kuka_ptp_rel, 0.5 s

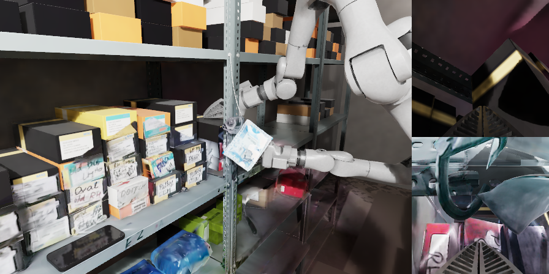R joints -76 -13 -27 -128 -91 1 5, 492 67 78, 87 49 5, -5 -2 100, 0. L joints -105 -12 146 -123 -157 -4 54, 622 77 212, 89 23 -39, -17 -64 -75, 0. Camera -103 945 397, 62 -74 -24, -77 -64 0

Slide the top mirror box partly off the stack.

R: PTP_REL {A1 0.14, A2 0.09, A3 0.15, A4 0.12, A5 0.10, A6 0.16, A7 0.05}
L: PTP_REL {A1 0.88, A2 -0.56, A3 0.26, A4 -0.08, A5 0.08, A6 -1.02, A7 0.37}
L: GRIP(0.4)
